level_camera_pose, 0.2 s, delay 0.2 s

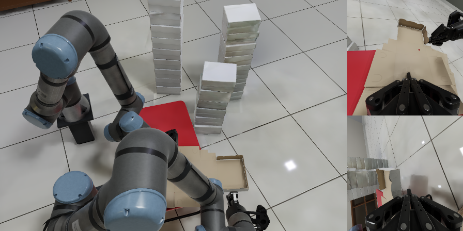R 212 1094 426, -1 66 75, 1 75 -66, 1. L 20 1071 540, 58 79 -20, 1 -26 -97, 0. Camera 1088, 0 80 60, 100 0 0
R553773356499566575501575434001 L505768385558579480501474403000

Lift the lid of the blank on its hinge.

R553773362499562579501579438000 L505768385557579480501474403000
